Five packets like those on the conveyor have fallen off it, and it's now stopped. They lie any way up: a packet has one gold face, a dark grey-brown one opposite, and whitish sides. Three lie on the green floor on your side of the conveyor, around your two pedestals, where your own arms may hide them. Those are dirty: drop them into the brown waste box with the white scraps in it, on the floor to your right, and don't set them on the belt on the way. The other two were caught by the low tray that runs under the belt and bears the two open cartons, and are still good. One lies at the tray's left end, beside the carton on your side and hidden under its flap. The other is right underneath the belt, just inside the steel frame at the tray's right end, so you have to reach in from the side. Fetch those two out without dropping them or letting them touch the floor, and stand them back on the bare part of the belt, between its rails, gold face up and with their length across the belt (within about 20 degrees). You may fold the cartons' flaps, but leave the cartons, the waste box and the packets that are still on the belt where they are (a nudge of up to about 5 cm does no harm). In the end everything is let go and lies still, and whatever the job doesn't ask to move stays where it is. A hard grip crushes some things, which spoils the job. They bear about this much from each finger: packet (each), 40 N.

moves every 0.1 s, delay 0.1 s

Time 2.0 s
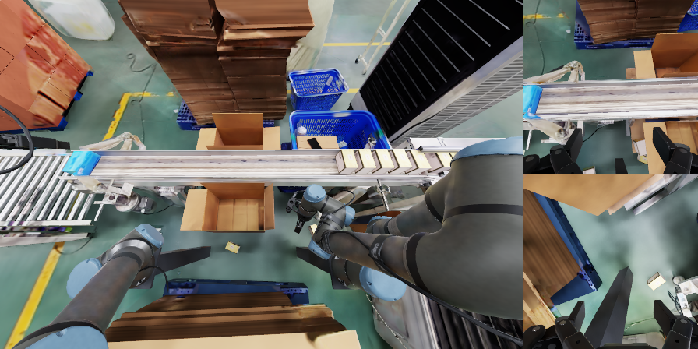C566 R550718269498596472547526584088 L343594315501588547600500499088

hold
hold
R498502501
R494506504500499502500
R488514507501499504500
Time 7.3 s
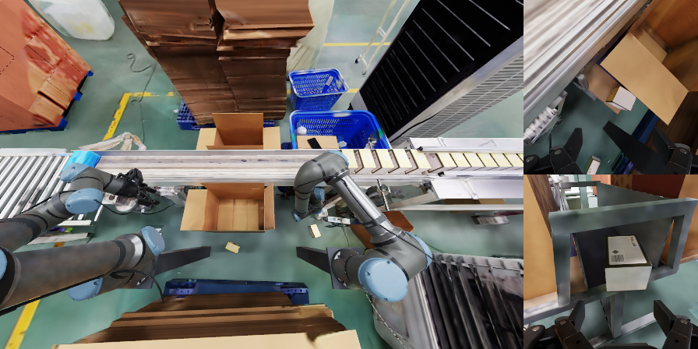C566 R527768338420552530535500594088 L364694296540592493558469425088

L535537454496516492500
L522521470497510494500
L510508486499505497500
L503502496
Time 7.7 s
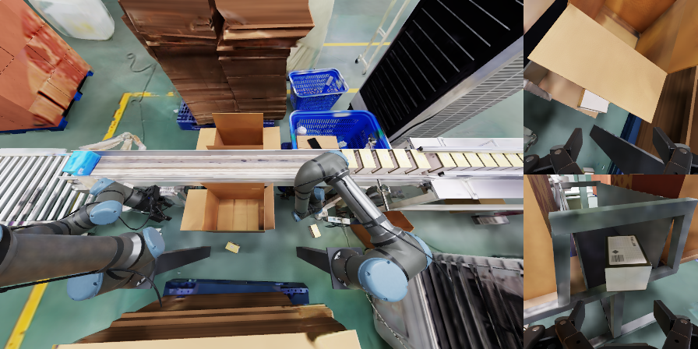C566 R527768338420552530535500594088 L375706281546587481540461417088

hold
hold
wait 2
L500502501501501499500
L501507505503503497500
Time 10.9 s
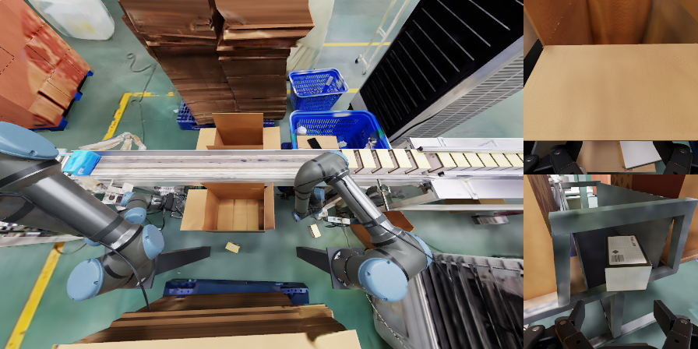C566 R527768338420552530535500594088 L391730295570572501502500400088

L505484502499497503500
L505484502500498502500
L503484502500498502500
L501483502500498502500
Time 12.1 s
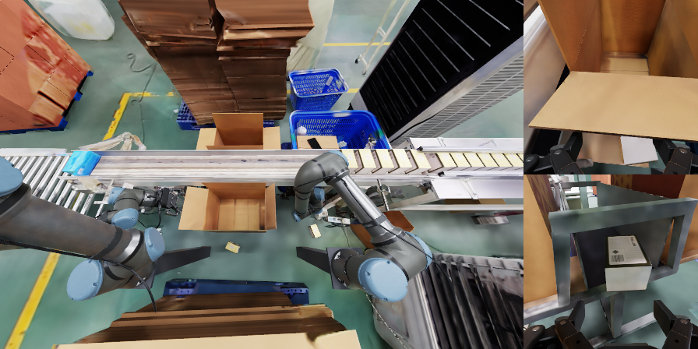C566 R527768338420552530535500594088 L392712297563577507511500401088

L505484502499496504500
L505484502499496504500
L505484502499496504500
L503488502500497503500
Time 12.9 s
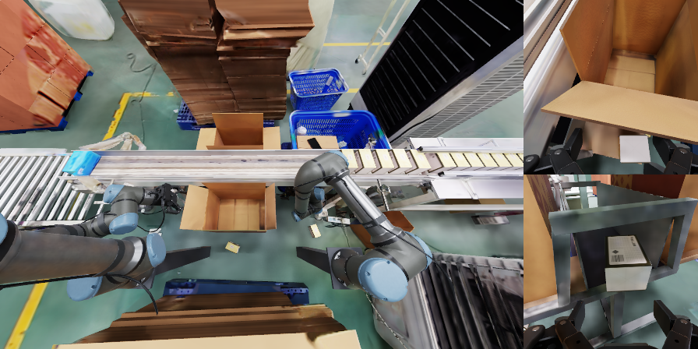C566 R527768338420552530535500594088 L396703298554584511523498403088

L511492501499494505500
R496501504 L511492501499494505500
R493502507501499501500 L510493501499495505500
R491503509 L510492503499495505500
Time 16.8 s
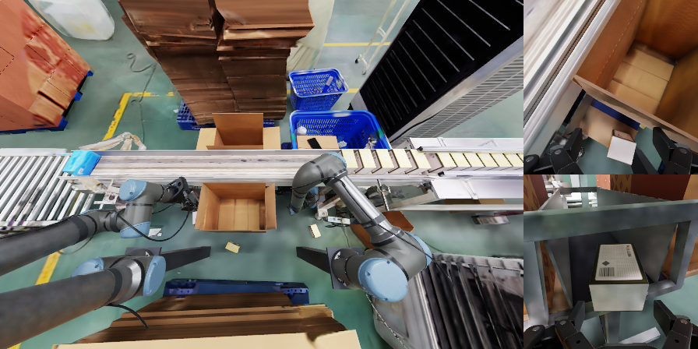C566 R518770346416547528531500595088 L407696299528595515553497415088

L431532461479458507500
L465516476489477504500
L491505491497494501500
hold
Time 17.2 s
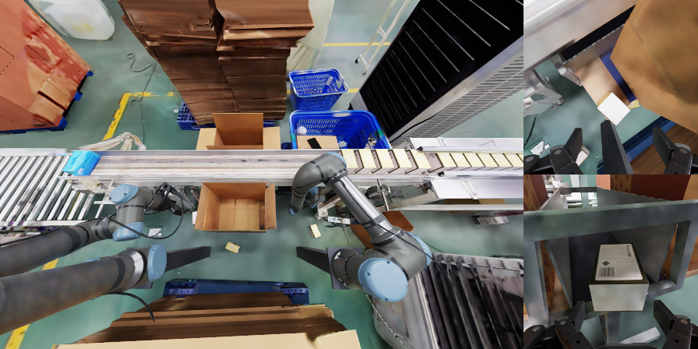C566 R518770346416547528531500595088 L387705289517598504583488446088

hold
hold
hold
L500502501500499500500
L500506503499495501500
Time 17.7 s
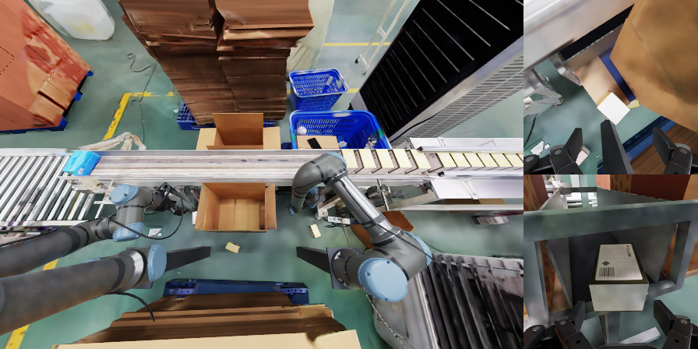C566 R518770346416547528531500595088 L387705289517598504583488445088

L500514504498491501500
L500522505496486502500
L500530506495483503500
L501535506495480504500
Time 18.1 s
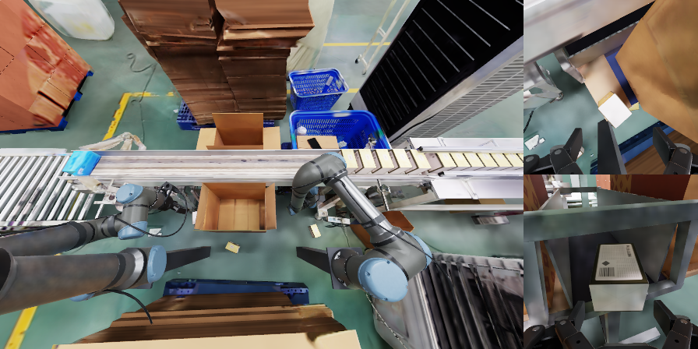C566 R518770346416547528531500595088 L387710290515599503589488457088

L502541504495478505500
L503544500496477505500
L504546496496476505500
L504546492497477505500
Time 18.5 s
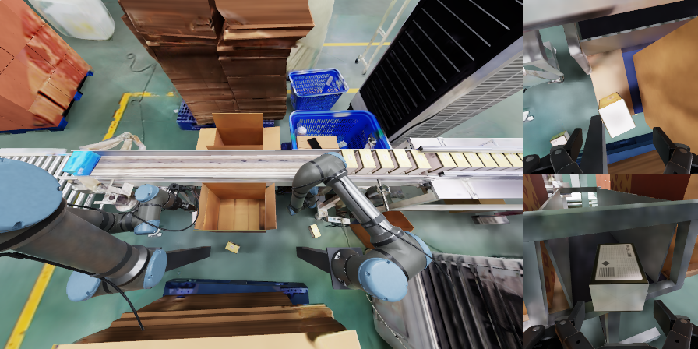C566 R518770346416547528531500595088 L387724292509600501598492483088

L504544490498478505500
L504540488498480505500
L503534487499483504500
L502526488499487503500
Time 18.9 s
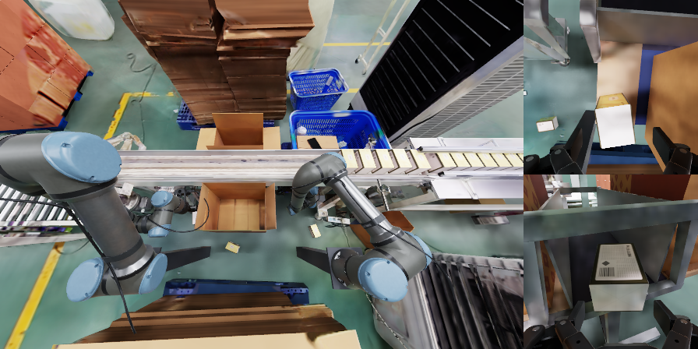C566 R518770346416547528531500595088 L389739289502600501599498511088

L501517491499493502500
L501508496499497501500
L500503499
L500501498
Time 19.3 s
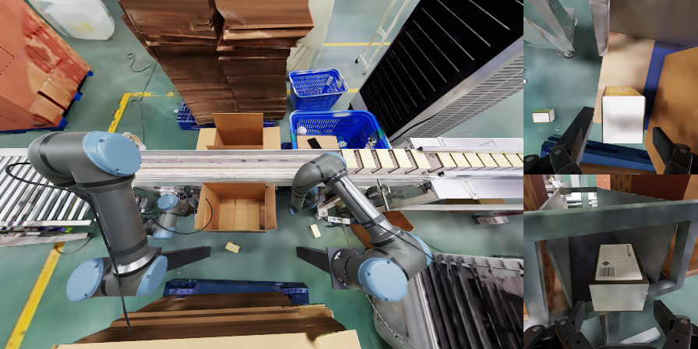C566 R518770346416547528531500595088 L389745286500600500598500520088

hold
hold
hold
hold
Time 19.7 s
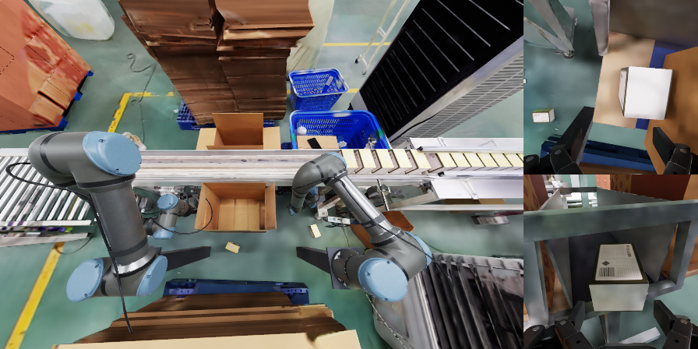C566 R518770346416547528531500595088 L389745286500600500598500520088

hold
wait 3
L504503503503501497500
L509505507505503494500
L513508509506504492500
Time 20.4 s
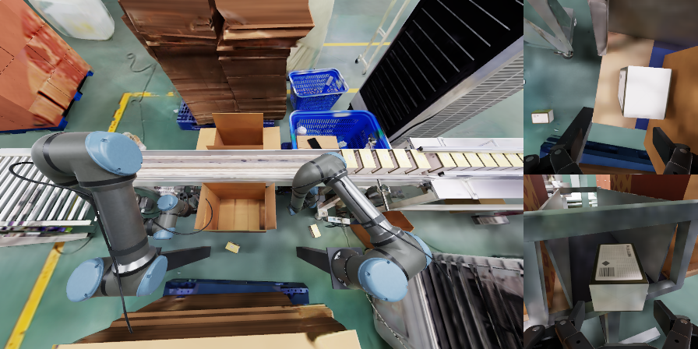C566 R518770346416547528531500595088 L390745287502600502598498519088

L510505507504503494500
L509506507505503495500
L510506509506503494500
L512508509507504492500
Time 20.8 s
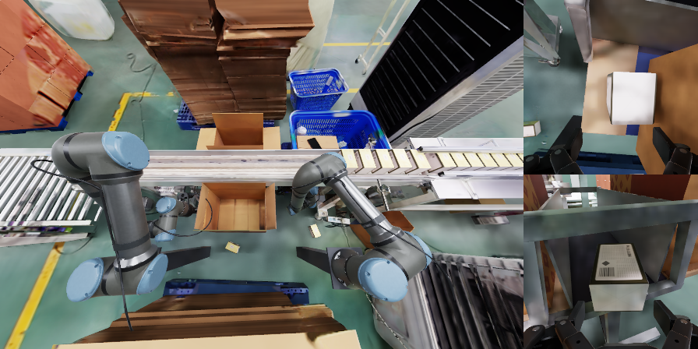C566 R518770346416547528531500595088 L394747289510599508598489514088

L509505508505503494500
R495501502 L505507507503502497500
R490503504 L503510507
R487504505 L503512507
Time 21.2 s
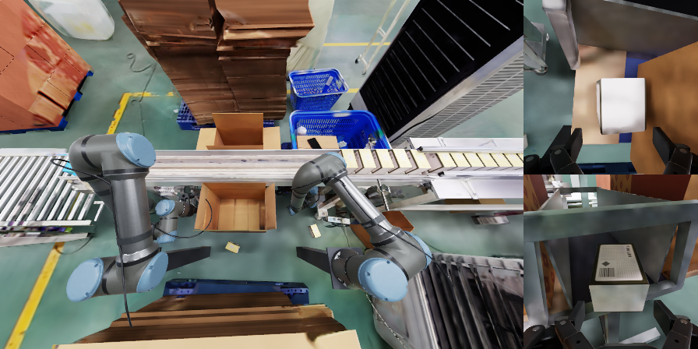C566 R517770347416547528531500595088 L397750292516598513598482510088

R489504504 L503511506
R490503503 L503510506501500499500
R491503503 L503509505
R493502502 L502507505
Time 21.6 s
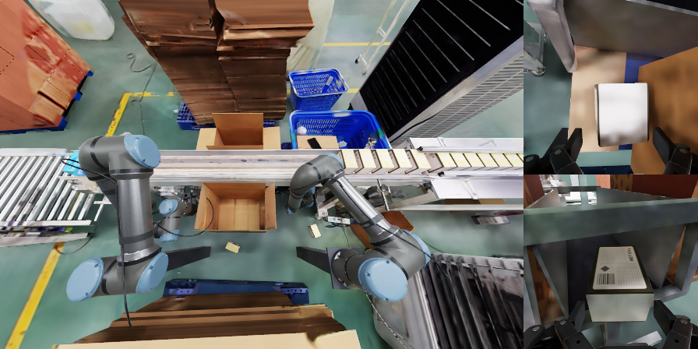C566 R513772348416547528531500595088 L398754294517598514598482510088

R494502502 L501506504
R494502502 L501507503
R493502503 L502506503
R494502502 L501506504
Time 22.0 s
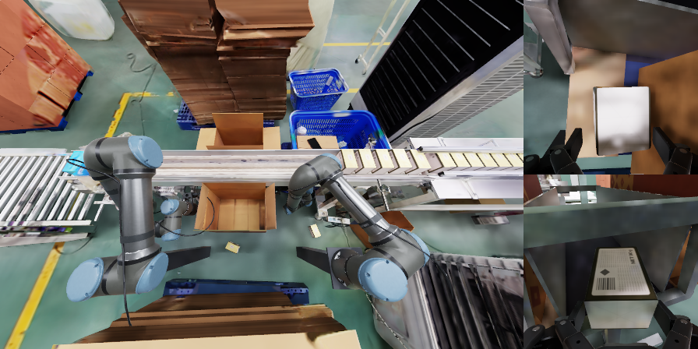C566 R511772349416547528531500595088 L398756295517598514598481510088

R495502502 L501505503
R496502501 L501505503
R496501502 L501504502
R496501501 L501504502
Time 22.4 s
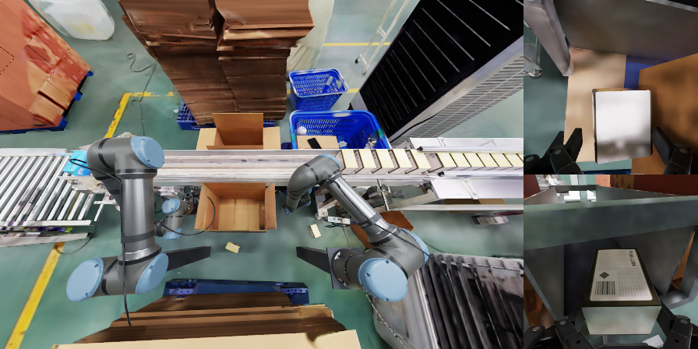C566 R509773349416547528531500595088 L398758296517597514598481510088

R496501501 L500504502
R497501501 L500504502
R497501501 L500503502
R498501501 L501503502
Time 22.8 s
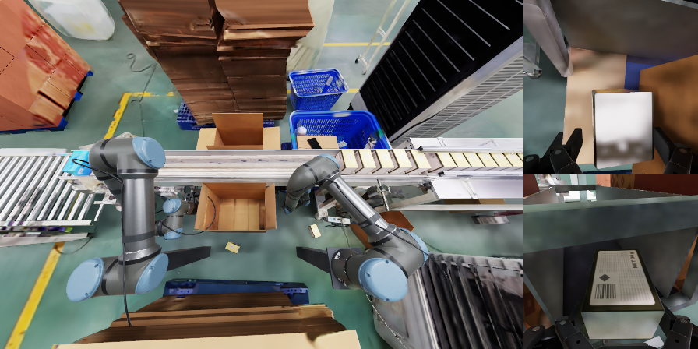C566 R508773350416547528531500595088 L399759296517598514598481510088

R497501501 L501503502
R498501501 L501503502
R497501501 L500502502
R498501501 L500502502
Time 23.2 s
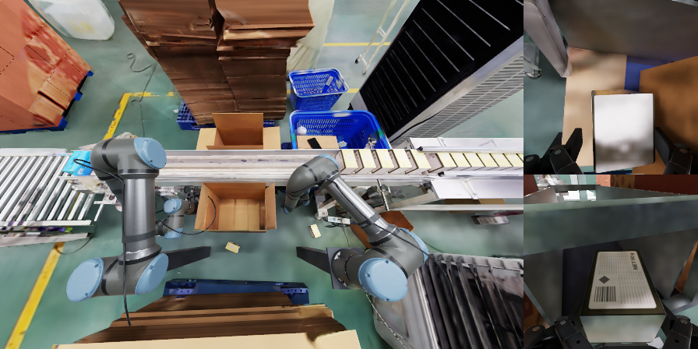C566 R507773350416547528531500595088 L399760296517598514598481510088

R497501501 L500503502
R498501501499499500500 L500503502
R497502501 L500503502
R498501501 L501503501
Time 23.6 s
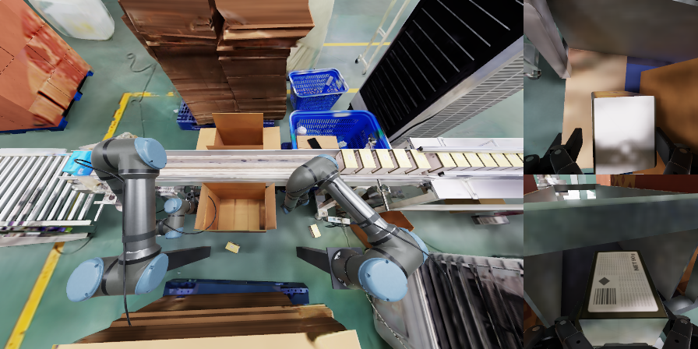C566 R506774350416547527531500595088 L399761297517597514598481510088

L501502501
hold
hold
hold
R500500500500500500460 L500500501500501500460
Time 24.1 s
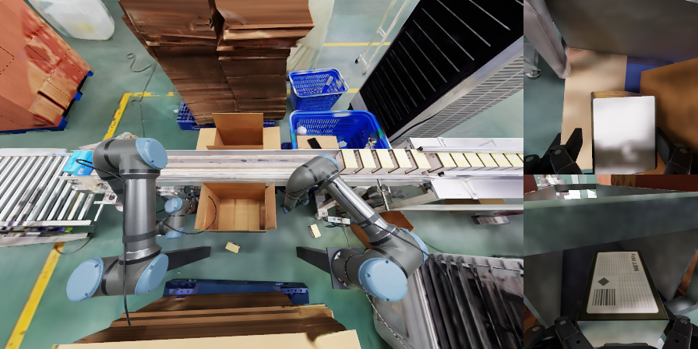C566 R506774350416547527530501595088 L399761297517598514598481510088

R500500500500500500460 L500500501500501500460
R500500500500500500460 L500500501500501500460
R500500500500500500460 L499499502500500500460
R500500500500500500460 L499500501500500500460
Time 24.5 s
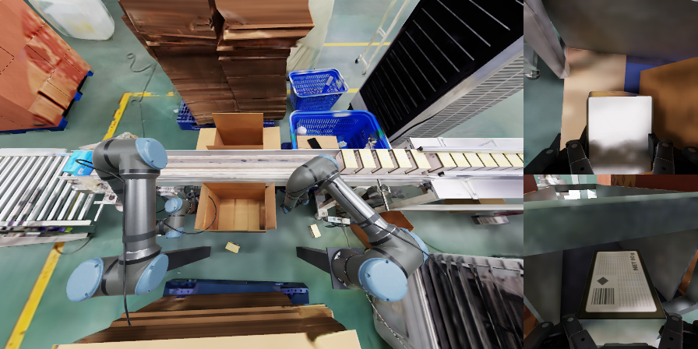C566 R506774350416547527530501595078 L399761297517598514598481509066

R500500500500500500460 L499500501500500500460
L500500501501500500460
hold
hold
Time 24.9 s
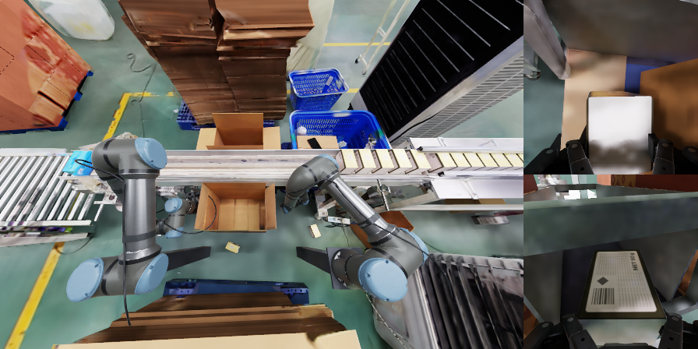C566 R506774350416547527530501595078 L399761297517597514598481509066

hold
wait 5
R504496499 L498494498
R508492497 L497489497
R511489496 L496483497
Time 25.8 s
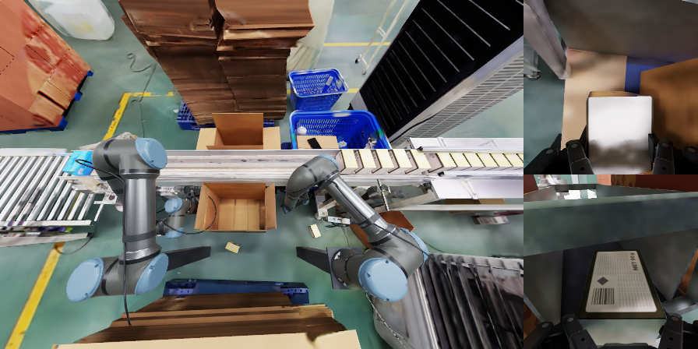C566 R506773350416547526530501595078 L399761297517598514598481509066

R508489499 L497486499
R504493501 L498492500
R501496501 L499497501
R500498501 L500498503
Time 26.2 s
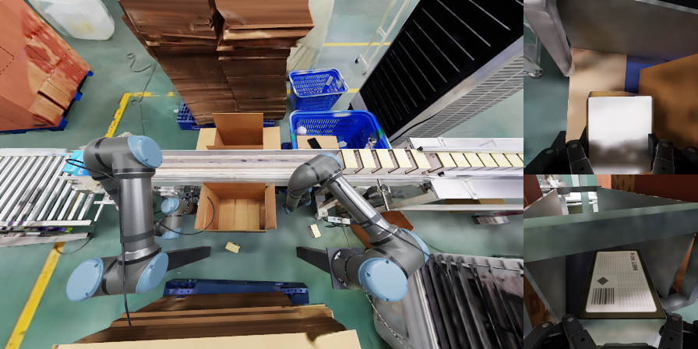C566 R509771349416547526530501595078 L398757296517598514598481509066

R500498501 L500499502
R499498501 L500499502
R500498501 L500499502
R500498501
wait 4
R507500497500502500490
R526499488499508500490
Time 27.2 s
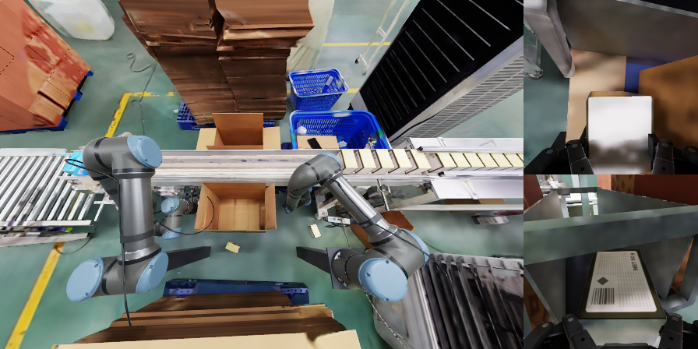C566 R509770349416547527531500595078 L398757296517597514598481509066

R549496477497515500490
R563492468495519500490
R561488469495518501490
R544490478497513501490
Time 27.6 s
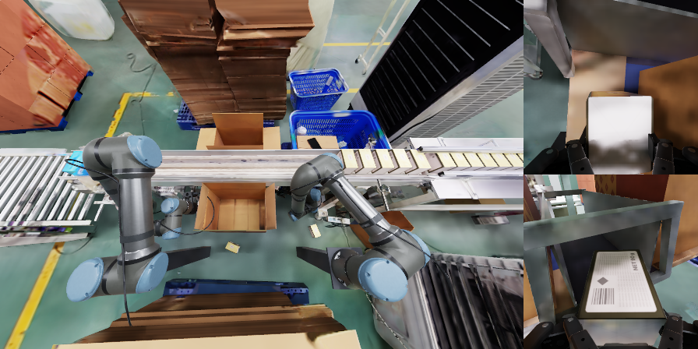C566 R523768343420547538544503590078 L398757296517597514598481509066

R522496489498506500490
R506501496
R501502498
hold
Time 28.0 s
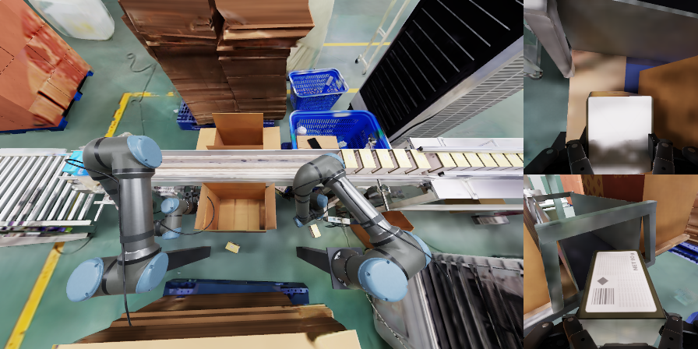C566 R534766338425548545554506584078 L398757296517597514598481509065

hold
R500501499
R499503498497500497490
R499507495494500494490
R500510491490500490490
R502511486488500487490
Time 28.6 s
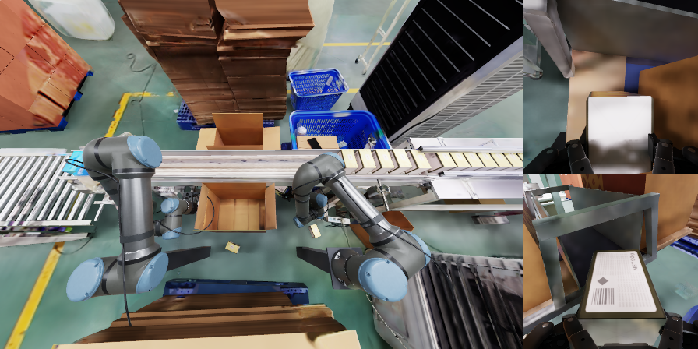C566 R534767336427554542554507584078 L398757296517597514598481509065

R505512480485499483490
R510512472483498480490
R518511463482497477490
R526508453482496475490
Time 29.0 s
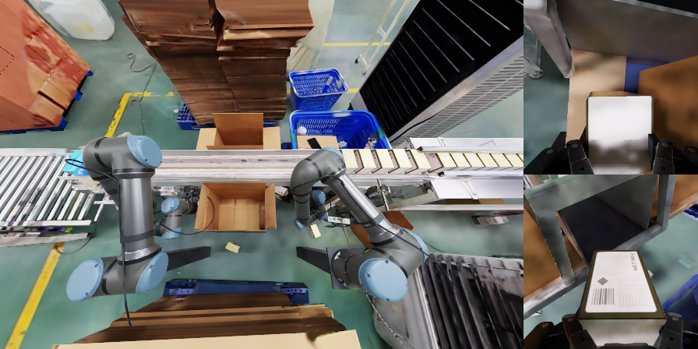C566 R536771330439572531555511583077 L398757296517597514598481509065

R535504445482495473490
R544498439482493472490
R553491435483492471490
R561484433483491471490
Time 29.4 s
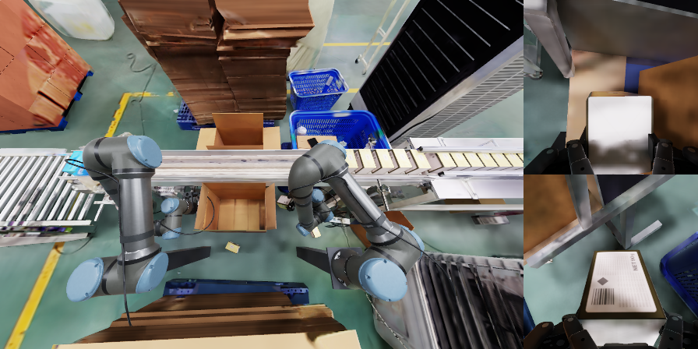C566 R550773308470595506553511584077 L398757296517597514598481509065

R566477433484490471490
R569472436485490473490
R568468441487489475490
R566466448488490477490
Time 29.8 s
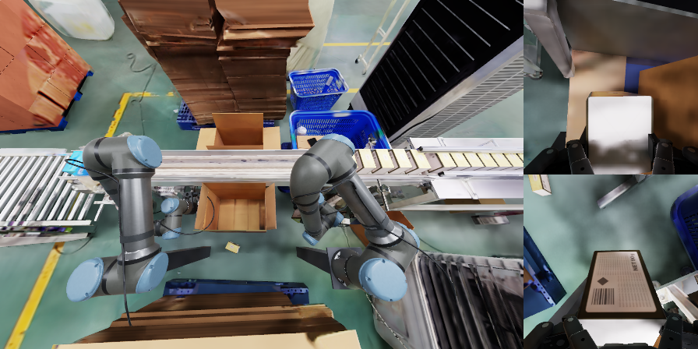C566 R574765284506599485547510588077 L398757296517597514598481509065

R559466456490490480490
R550470465492492484490
R538476474494494488490
R524485485496496493490
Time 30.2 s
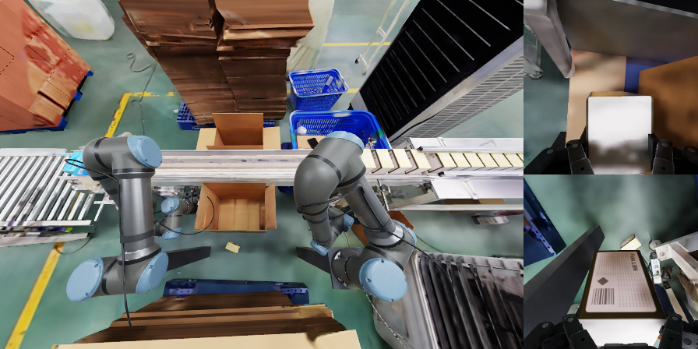C566 R595753269531592476539511591077 L398757296517597514598481509065

R510493493498498497490
R503498498
R500500500
hold
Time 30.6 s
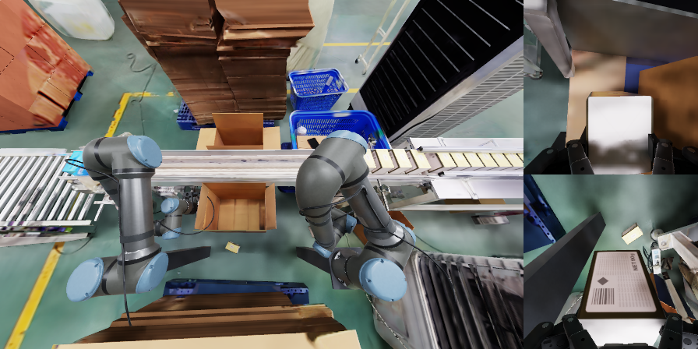C566 R599751266536590474537512592077 L398757296517597514598481509065

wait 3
R499499501
R495497504
R489494508501500500490
R482491512502499500490
R476487515
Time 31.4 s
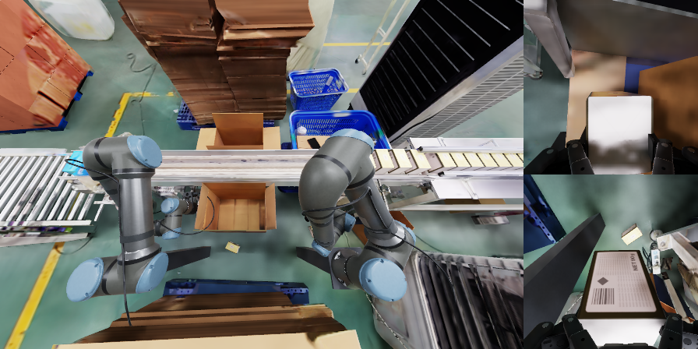C566 R597749268536590475537511592077 L398757296517597514598481509065

R471482518502498501490
R466477520
R463471520502498501490
R461464520502498501490
